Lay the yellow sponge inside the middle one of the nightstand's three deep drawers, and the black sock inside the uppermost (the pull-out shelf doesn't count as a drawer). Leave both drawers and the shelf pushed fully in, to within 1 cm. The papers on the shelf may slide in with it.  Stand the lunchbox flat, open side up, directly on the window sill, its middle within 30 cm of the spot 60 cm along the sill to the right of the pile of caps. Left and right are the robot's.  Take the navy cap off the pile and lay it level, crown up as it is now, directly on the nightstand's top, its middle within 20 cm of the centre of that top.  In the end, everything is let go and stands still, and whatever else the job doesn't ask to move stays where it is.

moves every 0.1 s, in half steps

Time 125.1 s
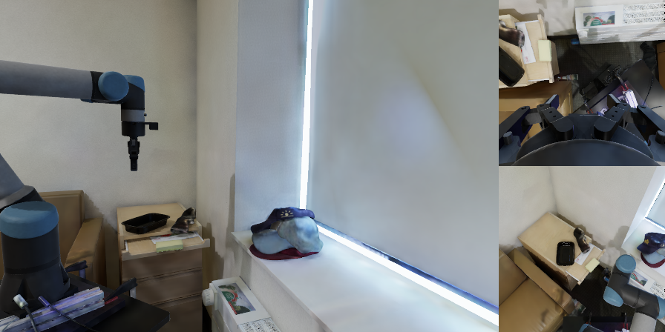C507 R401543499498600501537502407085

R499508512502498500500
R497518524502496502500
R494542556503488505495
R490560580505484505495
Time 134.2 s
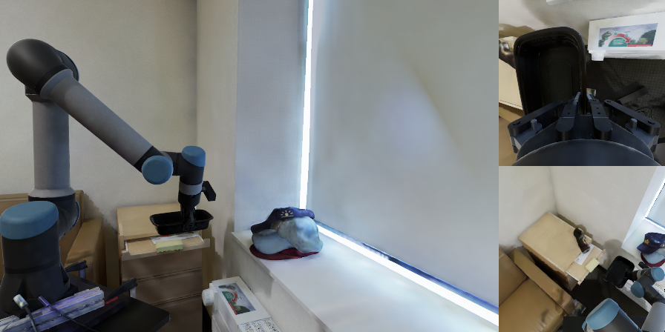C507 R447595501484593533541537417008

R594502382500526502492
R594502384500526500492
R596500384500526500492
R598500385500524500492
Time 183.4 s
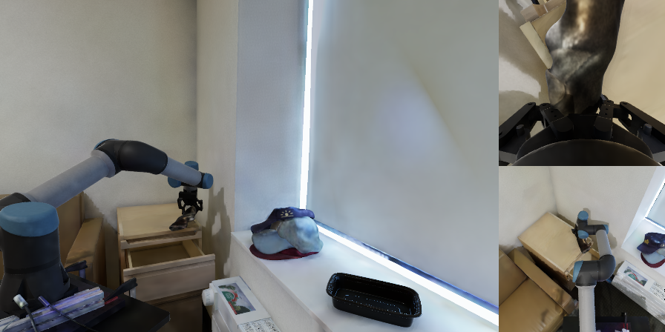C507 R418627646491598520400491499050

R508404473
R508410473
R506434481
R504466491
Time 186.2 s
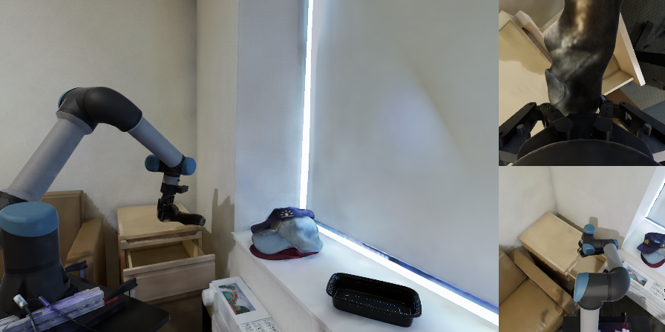C507 R398612585479597493494492401049

R456504394498422500490
R458522394500422498490
R462540397500424500490
R477584421500434500490
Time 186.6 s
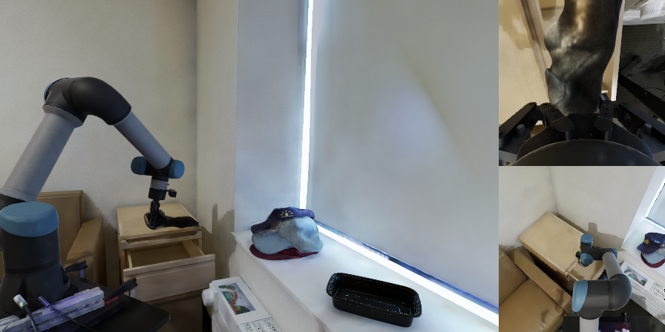C507 R391617566484598484541492409049

R490616444498446500490
R501644469500460500490
R501648478498470500490
R501652488500484500490
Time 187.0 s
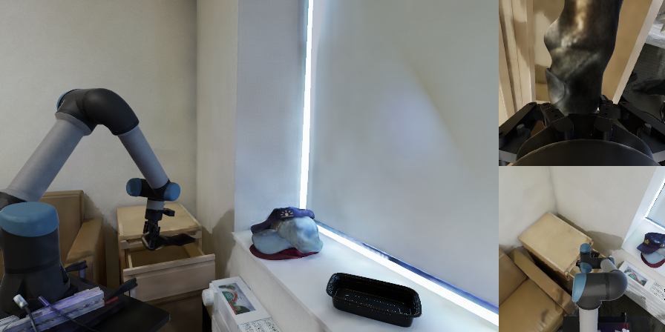C507 R391641561489598481562492422049

R498654491498492500490
R497650495
R497644495
R497612497
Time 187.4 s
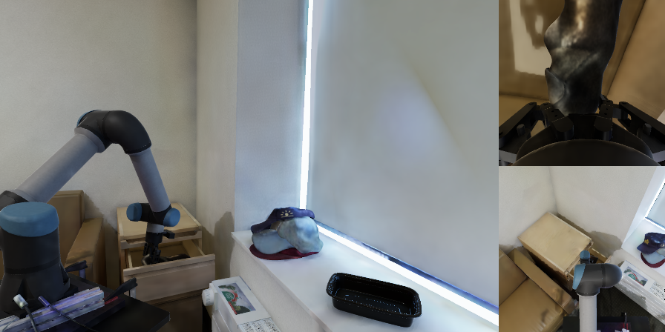C507 R391666560490598481563492423049

R497586497
R498554500
R498544500
R498524500
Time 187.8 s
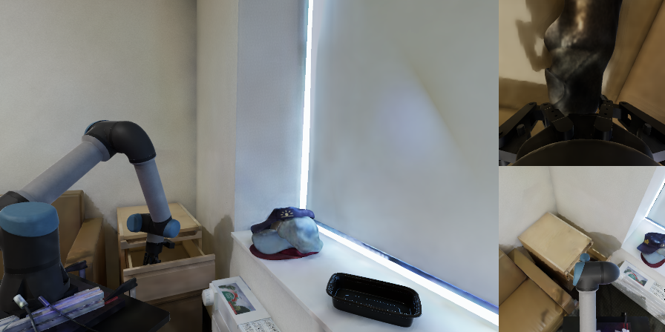C507 R391676560489598481563492423049

R498514500
R498506500
R498506500
R498504498
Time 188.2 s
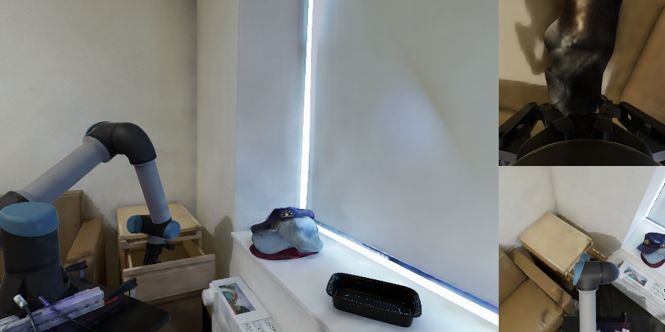C507 R391677560489598481563491423049

hold
R500500500500500500536
R500500500500500500536
R500500500500500500536
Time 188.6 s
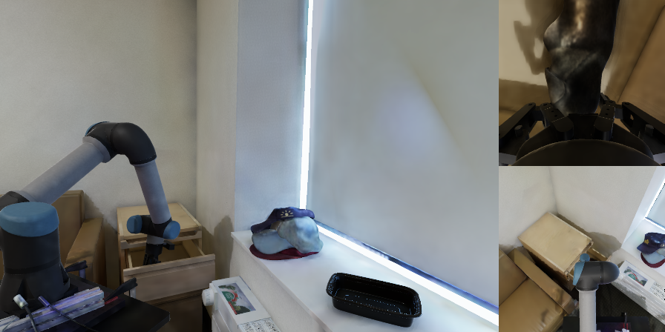C507 R391677560490598481563491423060

R500498500500500500530
R502482500500500500519
R506466501500500500507
R517422506
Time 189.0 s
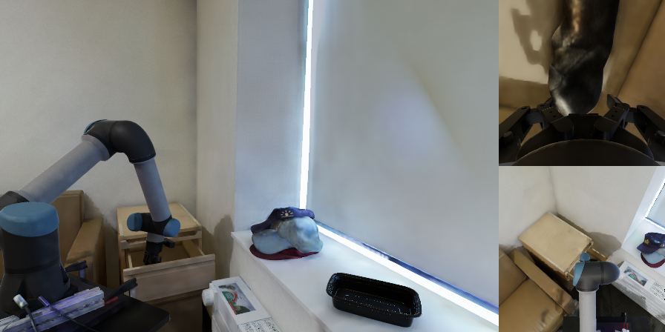C507 R391673560490597480563491423084

R525388508
R531364509
R531364507
R525398506
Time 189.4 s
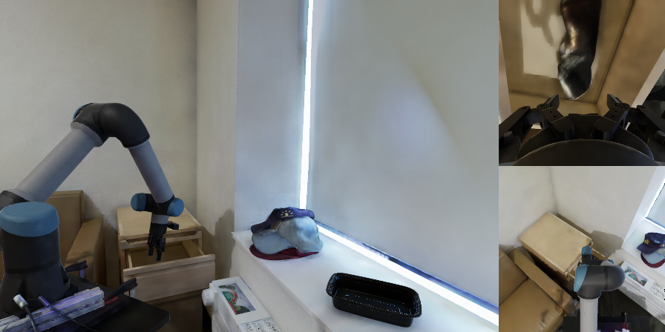C507 R396651562489597480564491423084

R518428504
R510468502
R506482501
R504494501
